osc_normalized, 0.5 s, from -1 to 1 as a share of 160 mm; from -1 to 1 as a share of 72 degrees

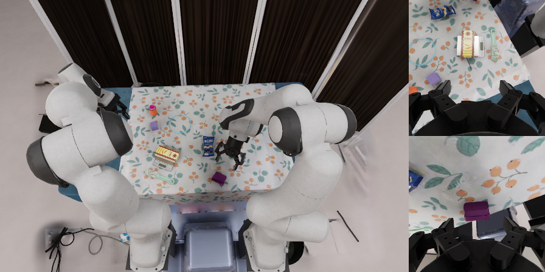R 307 -86 78, -57 31 -76, -51 -86 3, 85. L 425 393 239, -15 -40 -91, -93 36 0, 85. Camera -185 10 1137, 53 1 -85, 1 -100 0

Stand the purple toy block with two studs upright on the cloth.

[-0.003, 0.005, -0.014, 0.001, 0.000, 0.005, -1.00, 0.000, 0.000, 0.000, 0.000, 0.000, 0.000, -1.00]
